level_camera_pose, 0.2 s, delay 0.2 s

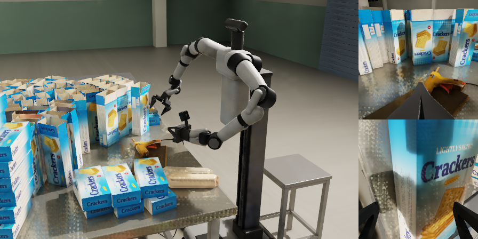R -151 811 2392, -55 82 -15, -79 -57 -22, 90. L -45 663 1681, -76 0 65, 65 1 76, 0. Camera 871, 0 34 94, 100 0 0
R462703848445582485421443478090 L489666670424500565565501576000

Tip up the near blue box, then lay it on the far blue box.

R464703849446583486420444477090
